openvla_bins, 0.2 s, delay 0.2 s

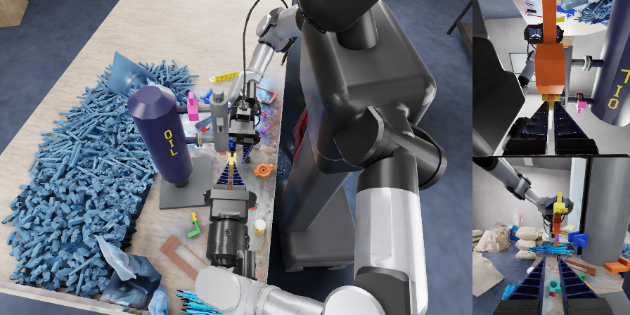R 8 8 815, -5 75 -66, -100 -7 -1, 24. L -12 19 672, 3 -83 55, -100 -3 1, 10. Camera 887, 0 -53 -85

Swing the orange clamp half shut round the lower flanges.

109 121 135 136 127 124 56 109 124 128 129 127 125 0
